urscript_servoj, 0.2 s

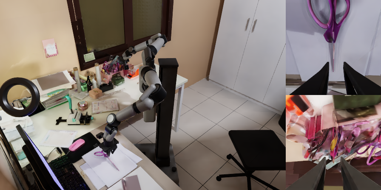R joints -86 117 -96 -113 -53 -8 -45, 264 -578 198, 27 -58 -77, 92 40 2, 25. L joints -75 96 -92 -110 25 36 -47, 293 439 89, 0 -2 -100, -76 -65 1, 24. Torso joints 530. Base. Camera 127 1309 1111, -3 -82 -56, -100 4 0
servoj([-1.4981, 2.0401, -1.6748, -1.9733, -0.9213, -0.1372, -0.7851]) # right
rq_move(184) # right
servoj([-1.3162, 1.6761, -1.6014, -1.9255, 0.4423, 0.6206, -0.8120]) # left
rq_move(186) # left
set_torso([0.530])
set_base([0.000, 0.000, 0.0000])

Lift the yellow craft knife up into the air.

rq_move(180) # right
servoj([-1.3235, 1.6823, -1.6002, -1.9296, 0.4379, 0.6226, -0.8205]) # left
rq_move(181) # left
set_base([0.000, 0.000, -0.0005])
